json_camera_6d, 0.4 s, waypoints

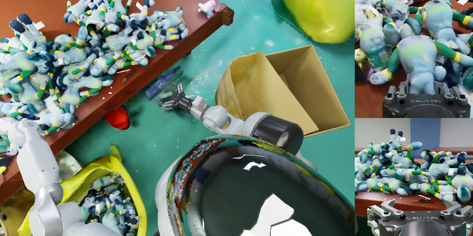R -80 -130 875, -79 -45 40, 57 -78 25, 101. L -753 61 925, -64 2 77, 32 -91 28, 51. Camera 1233, 0 -29 -96
{"right": {"position": [-0.080, -0.130, 0.875], "rotation": [-0.203, -0.429, -0.880, 0.574, -0.781, 0.248], "gripper": 0.101}, "left": {"position": [-0.753, 0.061, 0.925], "rotation": [-0.703, -0.423, -0.571, 0.317, -0.906, 0.280], "gripper": 0.051}}

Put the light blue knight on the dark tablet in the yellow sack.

{"right": {"position": [-0.080, -0.130, 0.875], "rotation": [-0.203, -0.429, -0.880, 0.574, -0.781, 0.248], "gripper": 0.101}, "left": {"position": [-0.768, 0.033, 0.854], "rotation": [-0.698, -0.423, -0.578, 0.317, -0.906, 0.280], "gripper": 0.028}}
